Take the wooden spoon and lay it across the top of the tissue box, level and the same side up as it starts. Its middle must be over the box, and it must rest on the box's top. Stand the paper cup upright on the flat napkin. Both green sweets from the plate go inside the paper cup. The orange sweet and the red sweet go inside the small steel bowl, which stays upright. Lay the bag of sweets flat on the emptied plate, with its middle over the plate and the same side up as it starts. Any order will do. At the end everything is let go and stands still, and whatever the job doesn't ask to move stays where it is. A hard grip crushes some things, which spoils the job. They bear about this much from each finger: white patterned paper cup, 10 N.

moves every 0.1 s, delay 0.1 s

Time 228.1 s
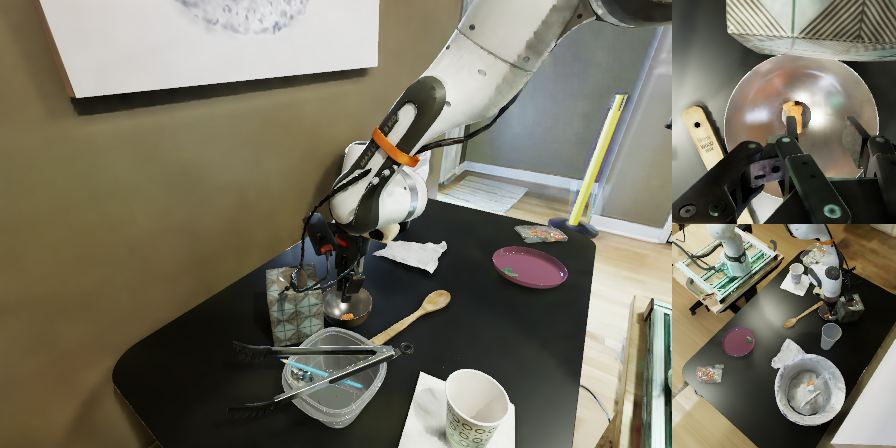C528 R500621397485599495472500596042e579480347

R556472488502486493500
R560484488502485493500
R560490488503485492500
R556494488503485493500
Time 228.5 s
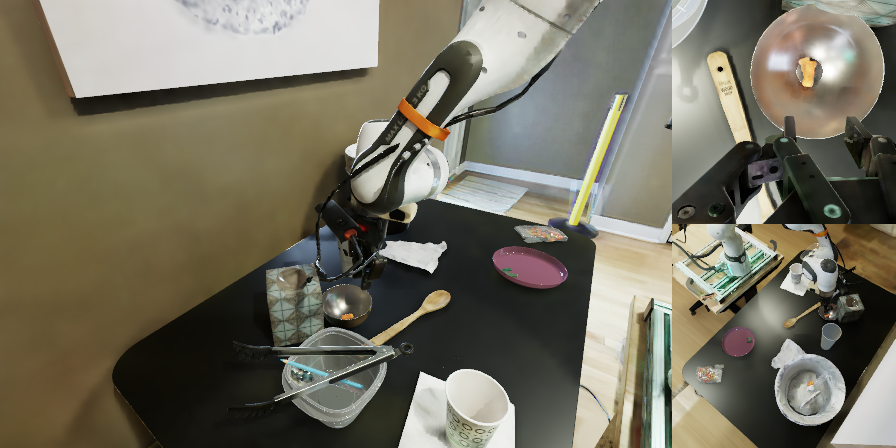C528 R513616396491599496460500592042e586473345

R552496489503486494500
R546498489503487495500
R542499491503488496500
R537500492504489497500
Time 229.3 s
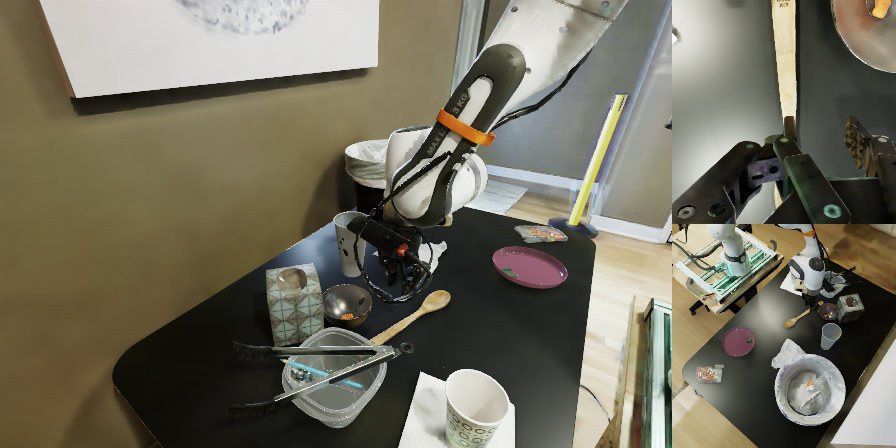C528 R531620393499600498443502582042e591468344

R518495496502495499500
R518495496502496499500
R517495496502496500500
R517495497502497500500
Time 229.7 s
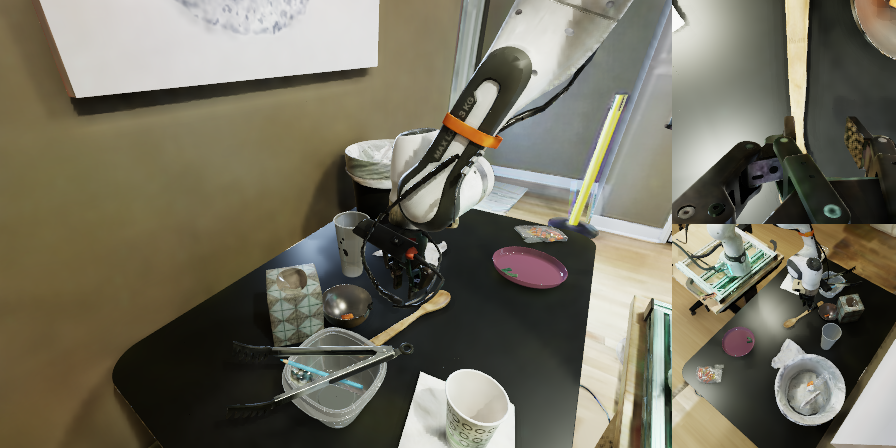C528 R534621393500600498441502581042e591468343

R517496496502497500500
R517496496502497500500
R515495497502497500500
R513494497
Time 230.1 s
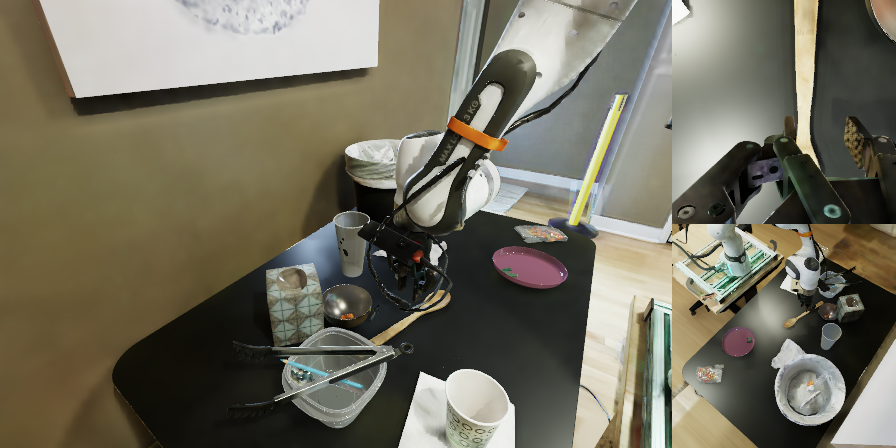C528 R537622392501600499440501580042e591468343

R511493498
R509492498
R508492498
R508492498
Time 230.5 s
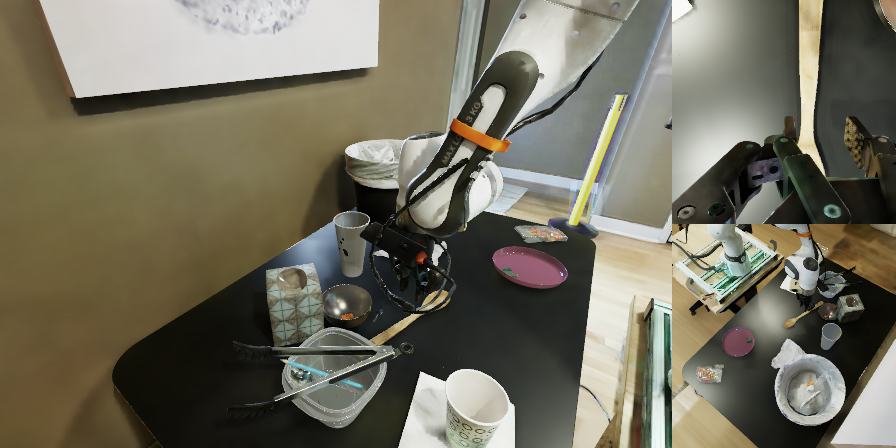C528 R538622392501600499440501580042e592467343

R508493498
R506495498
R503497498
hold
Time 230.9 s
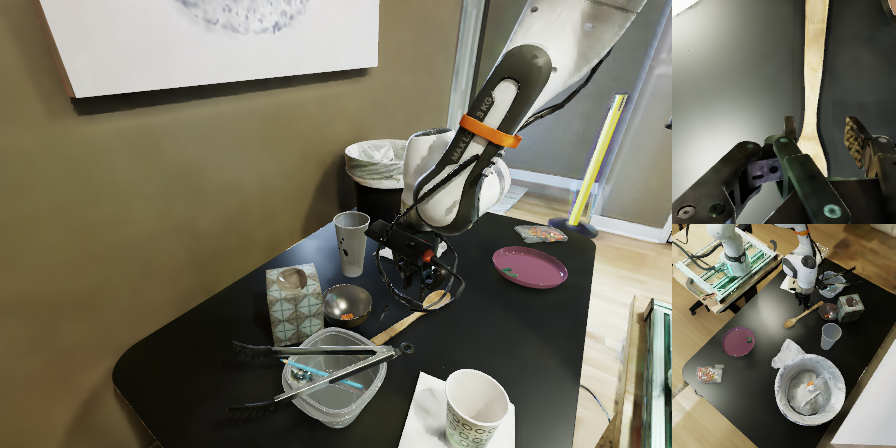C528 R540620392500600500439500579042e594466343

hold
R498502501
R498502501
R498502501
R498502501
R498502501
R498502501
R498502502
R499502502
R499502502
R499502502
R499502501
R499502501
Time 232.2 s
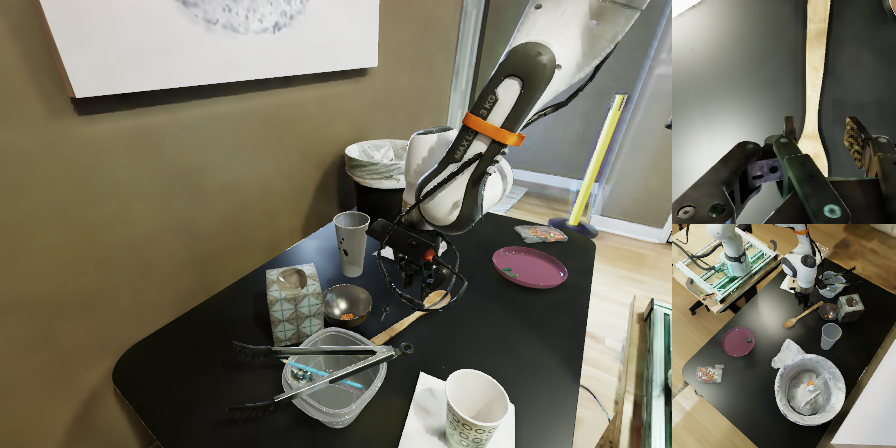C528 R540620392500600500439500579042e594465342

hold
hold
hold
hold
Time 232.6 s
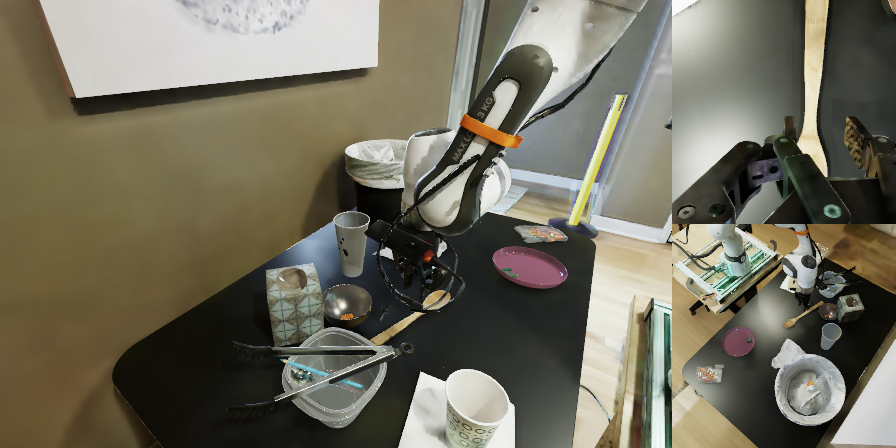C528 R540620392501600500439500579042e593466343

hold
R499507500
R498516501
R497523501
R496529501
R496530500499501501500
R496529500
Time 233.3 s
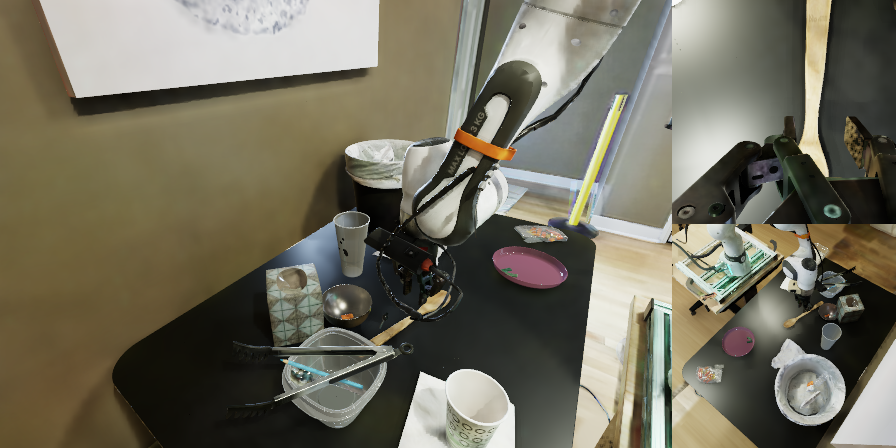C528 R539626392501600502439500579042e590470344

R497526501
R497523501
R497520501
R497518501
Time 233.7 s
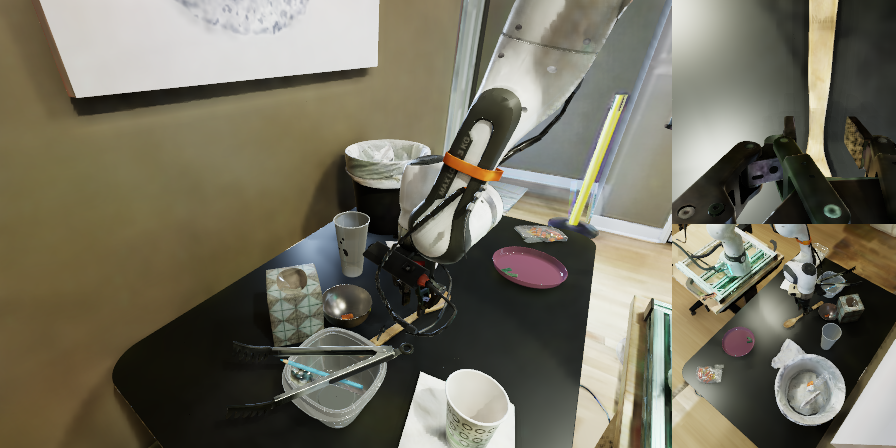C528 R539634392502600502440500580042e585474347

R497516501
R498515501
R498514501
R498513501498498502500
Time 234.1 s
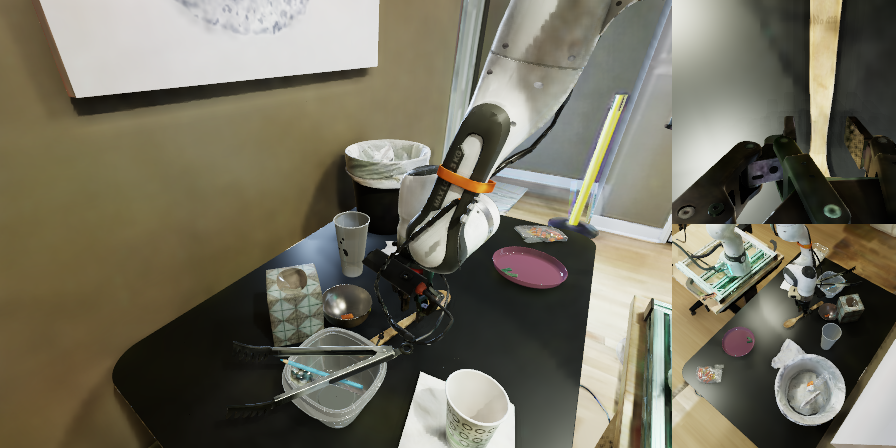C528 R539638392502600502441500580042e583477348

R498509500498498502500
R498505500
R498502500
R498500500
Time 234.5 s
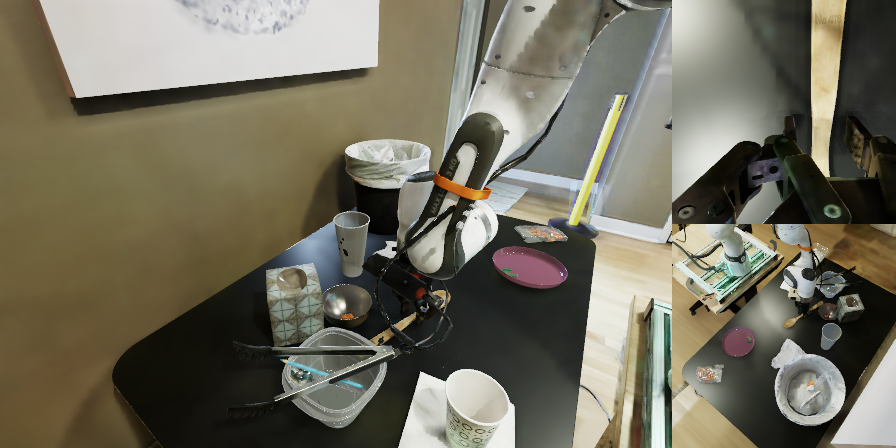C528 R539640392502600502440500580042e582479350

hold
hold
hold
hold
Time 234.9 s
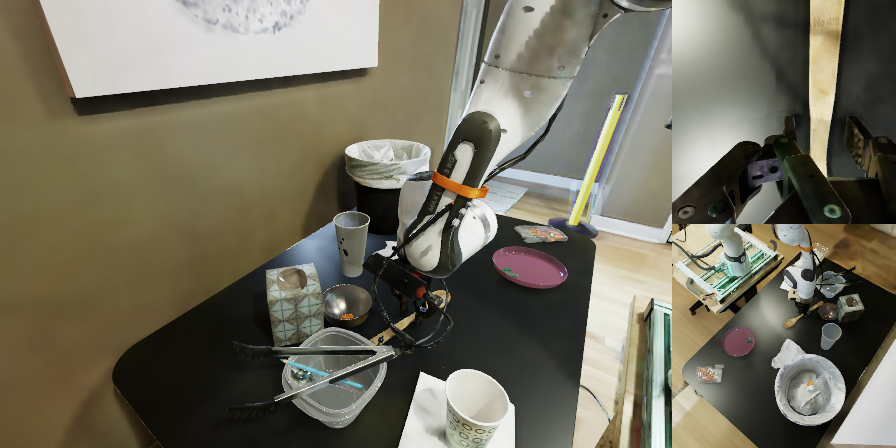C528 R539640393500600500440500580042e582479351

R500500499500500500460
R500500498500500500460
R500500499500500500461
R500500499500500500472
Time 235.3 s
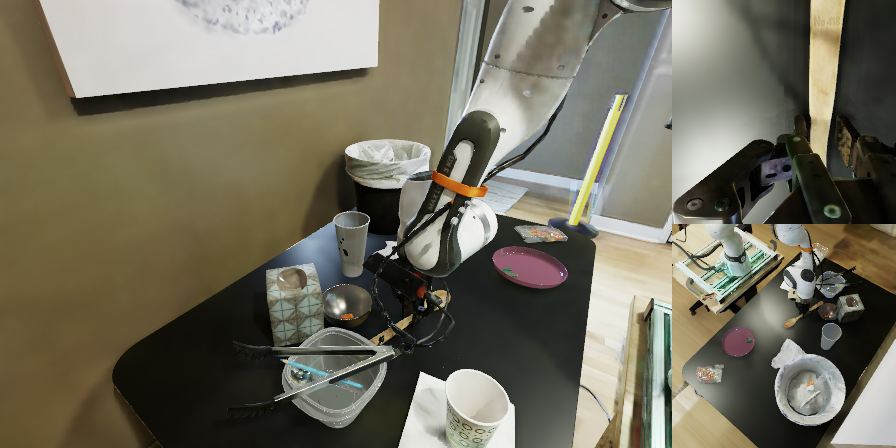C528 R538640392500600500439500579018e582479351

R501500500500500499482
R501500500500500499484
R501500500500500499484
R501500500500500499484
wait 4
R501492500
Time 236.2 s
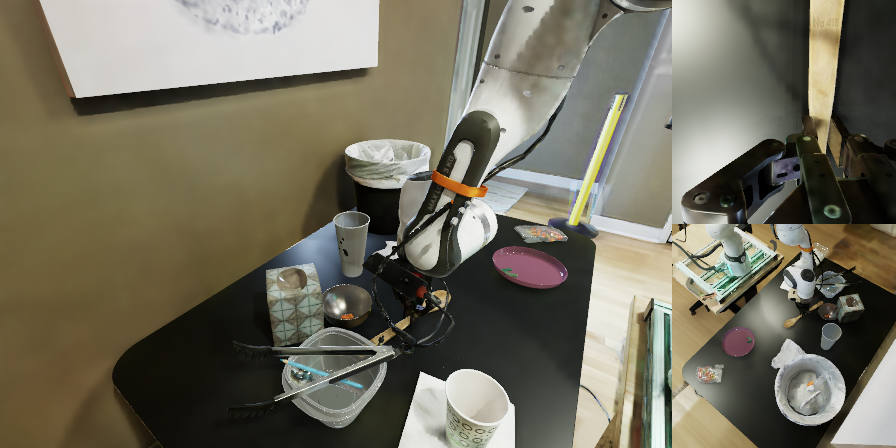C528 R538640392500600500439500579016e582479351

R501484499
R501466499
R500449498
R501453497
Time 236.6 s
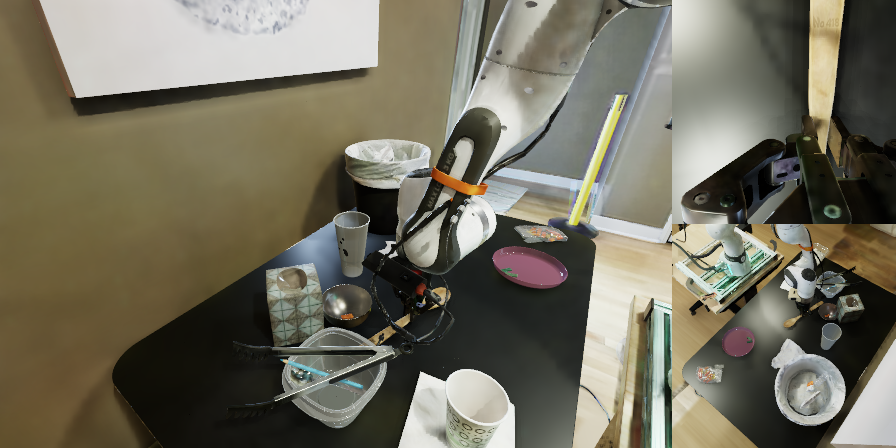C528 R538636394501600500438500579016e583477349

R503464495
R507479493
R509490493
R508495494
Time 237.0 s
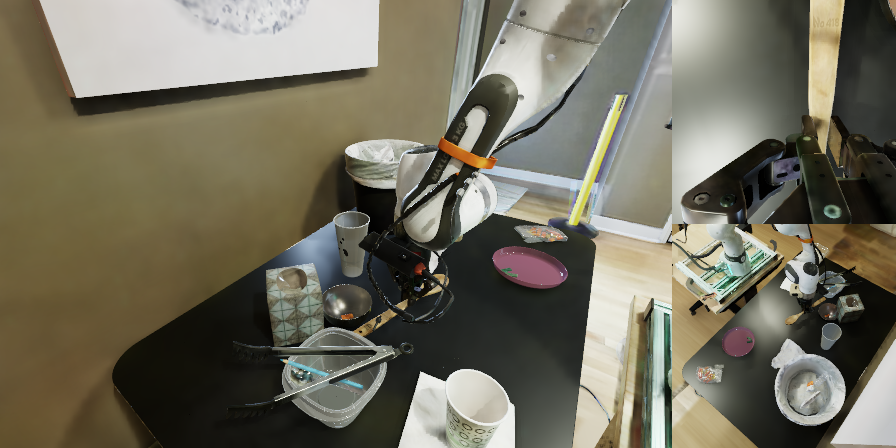C528 R537628394500600500438500579016e587472346

R507496495
R504495496
R502494498
R500495499
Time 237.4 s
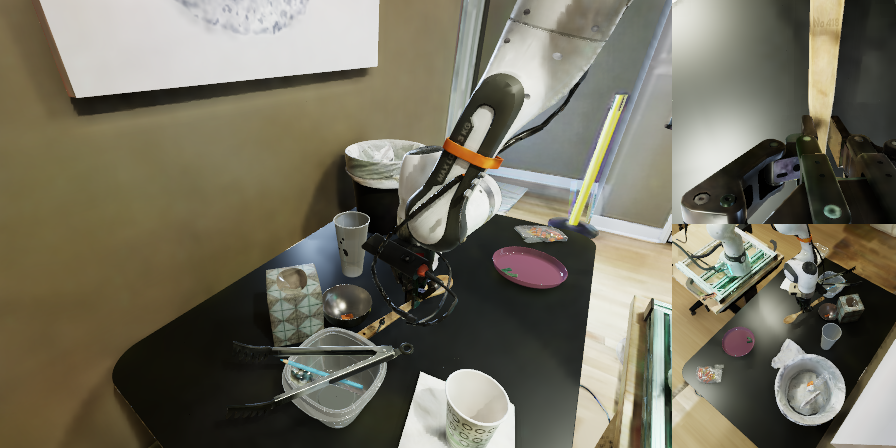C528 R539628392501600500439501579016e588471345

R500497500
hold
hold
hold
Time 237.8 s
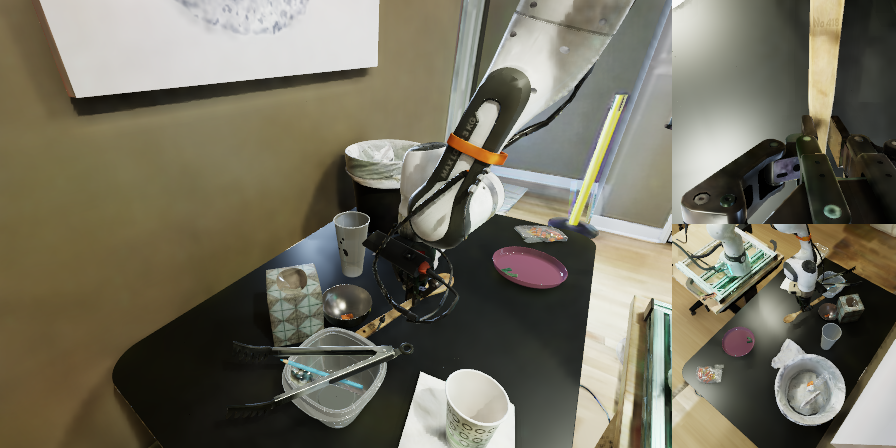C528 R539627392500600500439500579016e589470345

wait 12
R498490507
R497479513
R491459521
R486442526500498501490
R478436521500497501490
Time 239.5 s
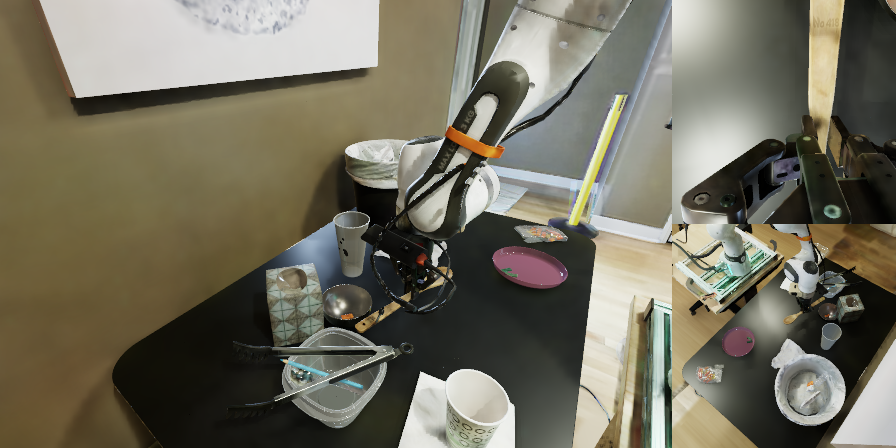C528 R537621398502600500438501579016e592468345

R472437514500496502490
R467449503499496501490
R464461496499496501490
R462472492500496500490
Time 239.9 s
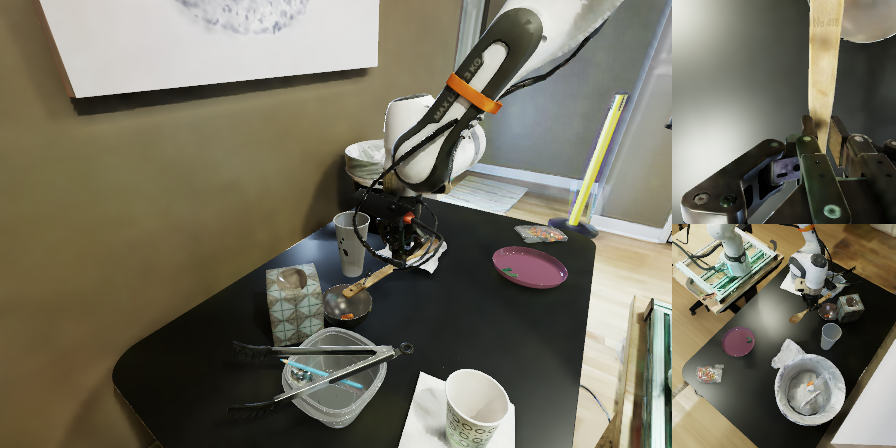C528 R529605403500600500435500576016e596464343

R460478490500496500490
R458483487500497500490
R455488486500497500490
R453492486500497500490
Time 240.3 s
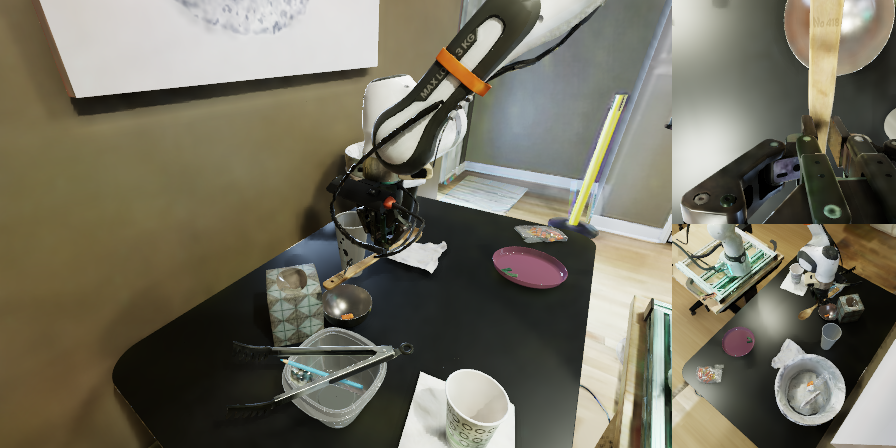C528 R518598400500600500432500573016e595465341

R453495486
R452496487500497500490
R451496487500497499490
R451496488500497499490
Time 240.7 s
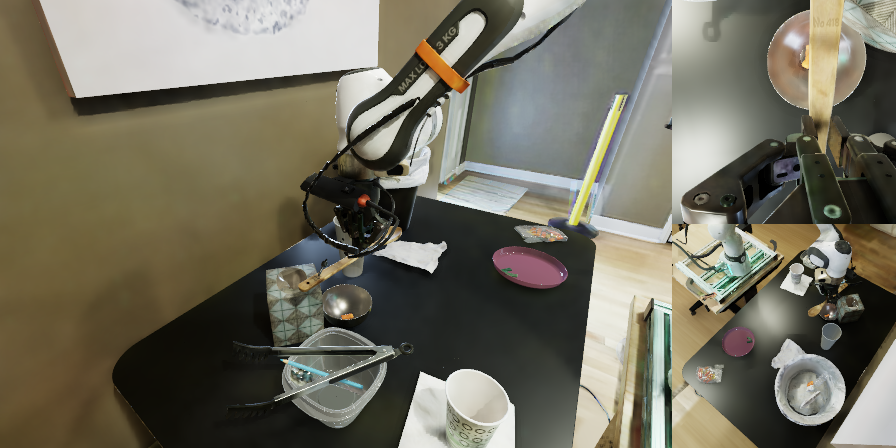C528 R506596396500600500429500570016e591467340

R450496489500497500490
R451497491
R453497492
R457498493
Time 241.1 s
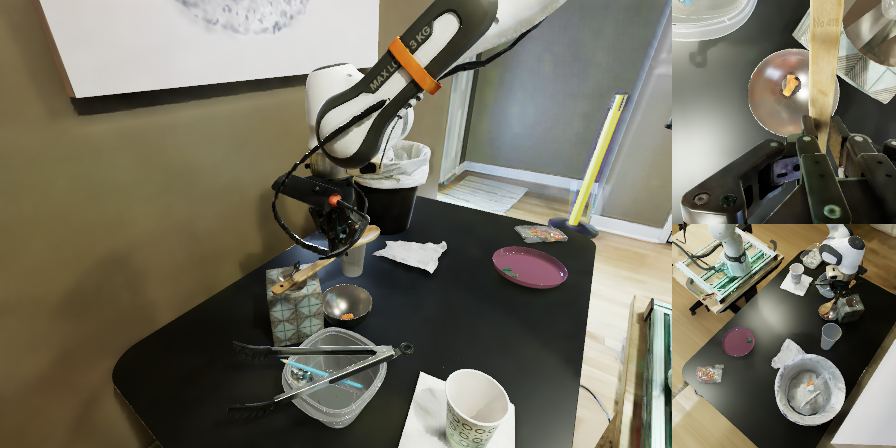C528 R493594393500600500427500568016e585472340

R460499494
R463499494
R466499495
R474500495
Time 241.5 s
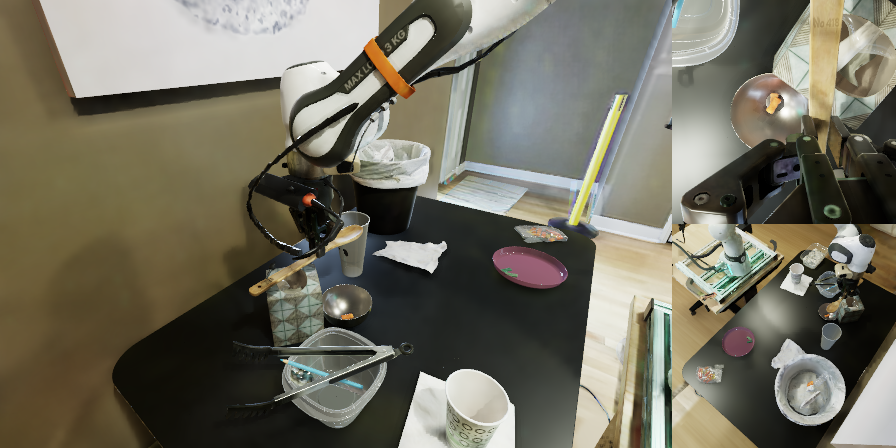C528 R484593392500600501427500568016e581476341

R476500495
R478500495
R481500495
R482500495
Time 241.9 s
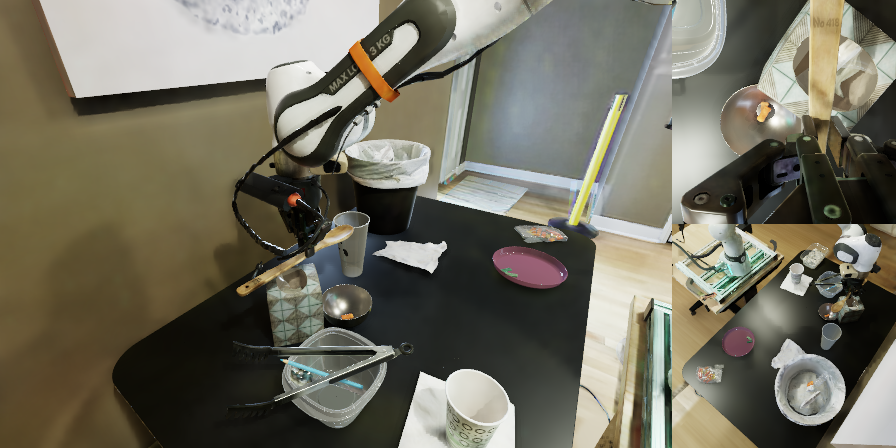C528 R480592392500600501427500568016e578479341

R483500495
R483500494
R483500494
R482500494
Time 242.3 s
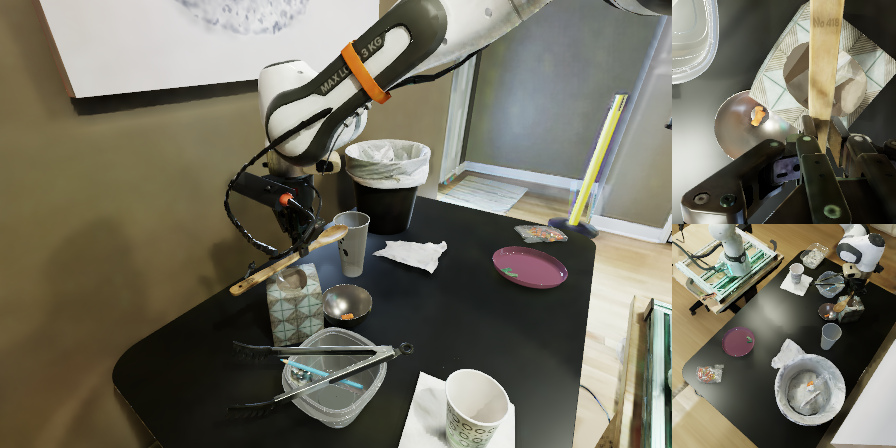C528 R477592392501600501427500568016e576481342

R484500494
R487500494
R490501494
R492501494
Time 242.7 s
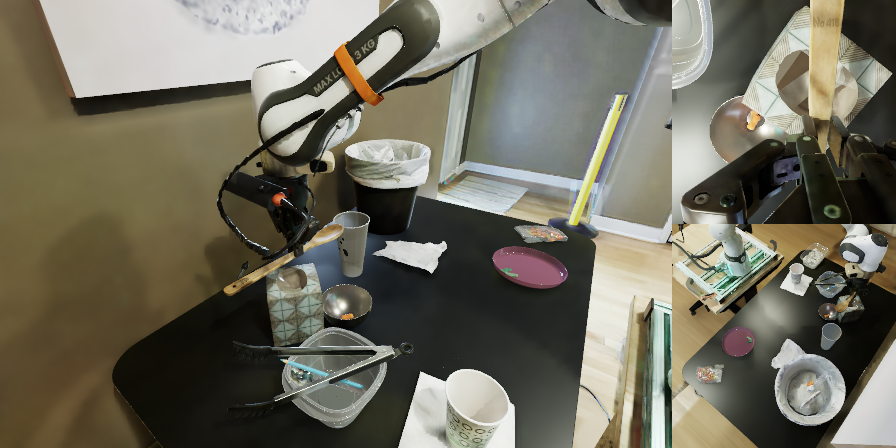C528 R475592392501600501427500568016e575483342

R493501494
R494500494
R496500496
R498500498
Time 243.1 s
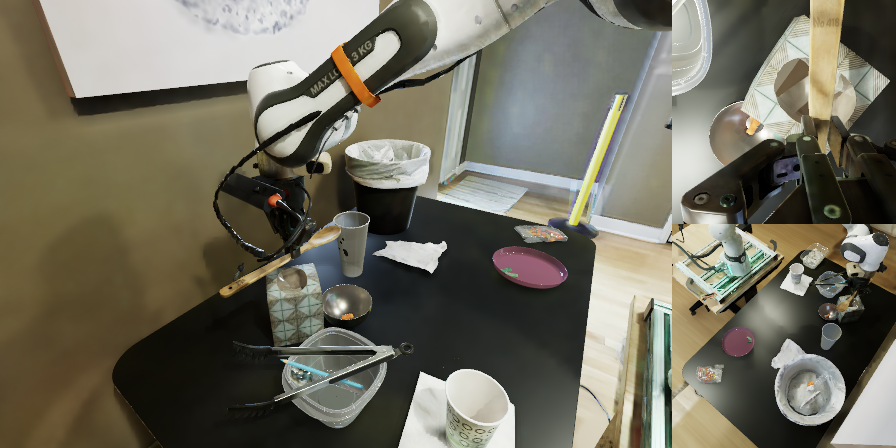C528 R473592391500600501427500568016e575483342

hold
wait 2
R499507500
R497514501
R496520501
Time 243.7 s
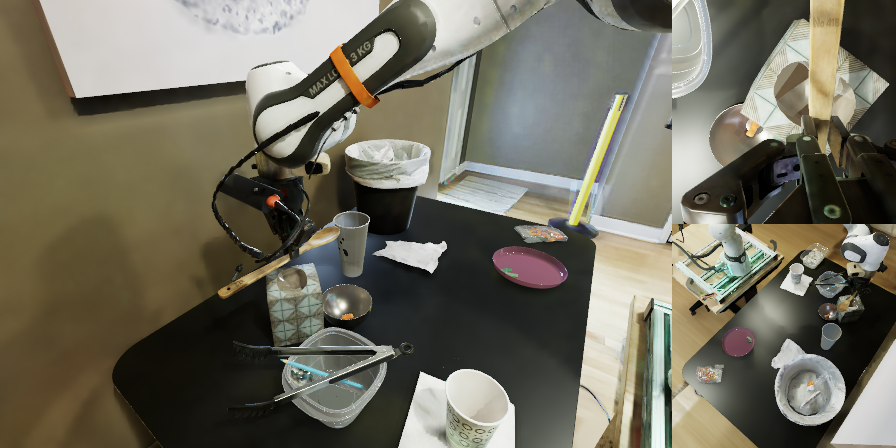C528 R473593390501600501427500568016e574484342

R495523502
R494523502
R493521502
R493519502
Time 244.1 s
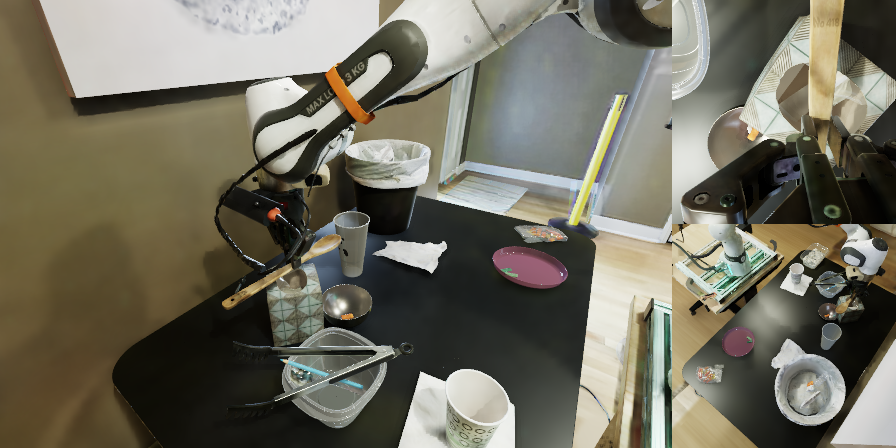C528 R474600390503600500427502568016e572487342

R493516502
R493511502
R494509502
R494508502
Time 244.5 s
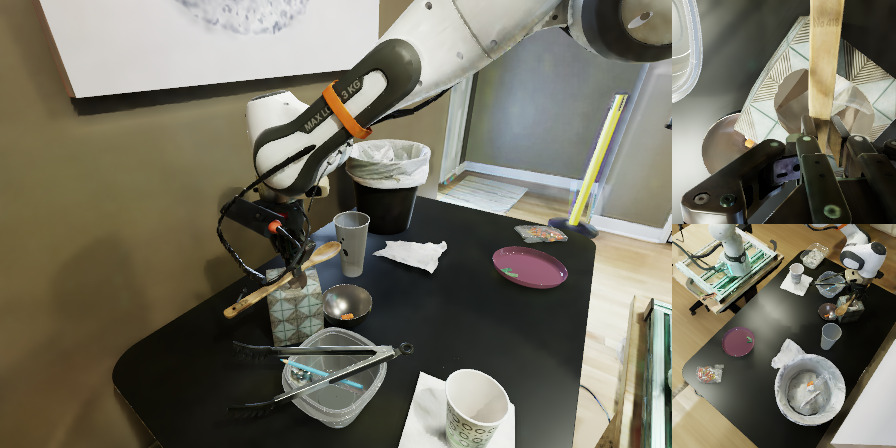C528 R473604391503600501427502568016e571489343

R494507501
R494509501
R494510501
R495508502
